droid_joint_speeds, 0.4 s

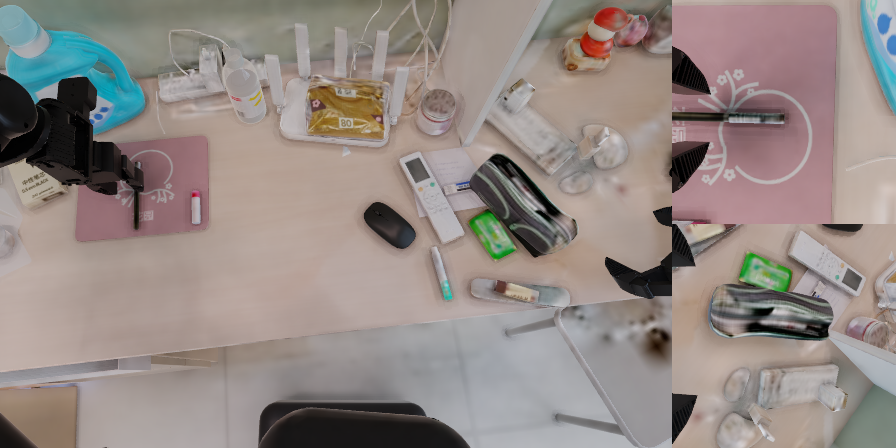R joints 37 -59 -58 -141 -20 66 62, 367 -424 189, 54 25 -81, 66 -72 22, 94. L joints 63 134 40 -62 143 63 22, 504 423 58, 8 1 -100, 12 -99 0, 40. Camera 167 11 849, 32 1 -95, 1 -100 -1

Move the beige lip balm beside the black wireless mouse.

[0.57, -0.92, -0.01, -0.05, -0.34, 0.20, -0.28, 0.00, 0.00, 0.00, 0.00, 0.00, 0.00, 0.00, 0.00, 0.57]
